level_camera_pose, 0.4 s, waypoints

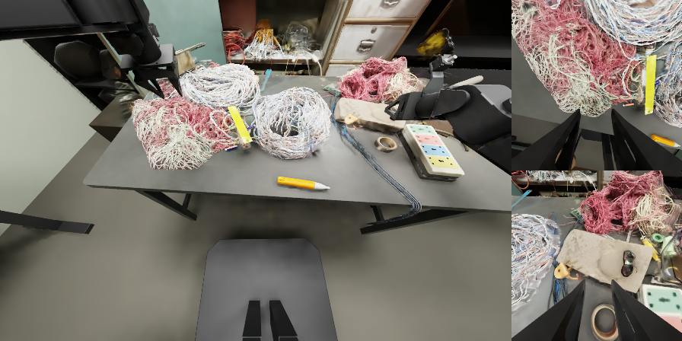R 431 292 394, 1 65 76, 100 1 -2, 37. L -231 219 377, -3 98 17, 98 -1 20, 45. Base. Camera 396, -1 86 51, 100 1 0
R608573348501565576600501498037 L442555344497598517598499520045 B500500500

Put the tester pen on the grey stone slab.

R588573334477580556593500537038 L442555344497598517598499520046
